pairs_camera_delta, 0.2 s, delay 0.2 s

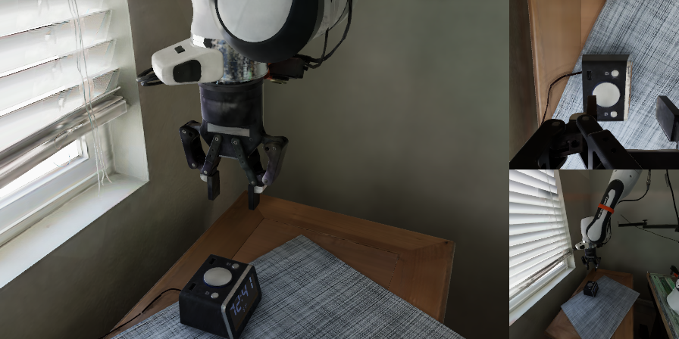R -28 36 626, 0 88 48, 92 19 -35, 55. Camera 513, 0 -88 -48

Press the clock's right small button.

position x=+0 y=+0 z=+1 rotation rx=-0.1 ry=-0.1 rz=+0.3 grip=+32
